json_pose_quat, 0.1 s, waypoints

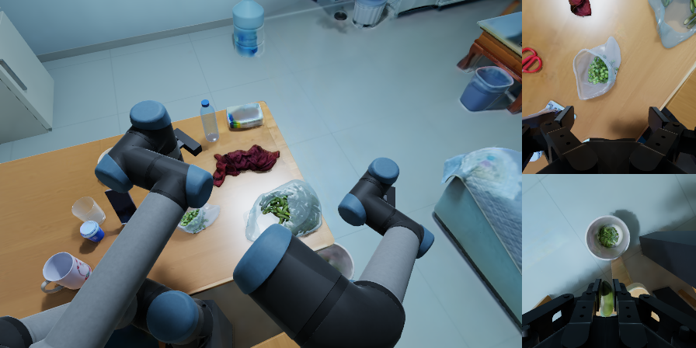R 294 -336 105, 0 0 -100, -95 30 0, 15. L 328 226 299, -2 2 -100, -68 -73 0, 85. Camera -116 11 1027, 55 -3 -84, -6 -100 0
{"right": {"position": [0.294, -0.336, 0.105], "rotation": [0.002, -0.593, 0.805, 0.000], "gripper": 0.015}, "left": {"position": [0.328, 0.226, 0.299], "rotation": [0.006, -0.930, 0.367, 0.013], "gripper": 0.085}}

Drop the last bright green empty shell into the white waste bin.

{"right": {"position": [0.286, -0.383, 0.105], "rotation": [0.002, -0.592, 0.806, 0.001]}}
